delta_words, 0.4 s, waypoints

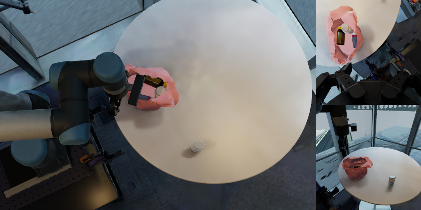R -129 1075 306, -1 100 -1, -27 -1 -96, 85. Camera 1395, 0 97 25, 100 0 0

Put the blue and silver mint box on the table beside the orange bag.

R right 59 down 102 away 81 tipaway 0
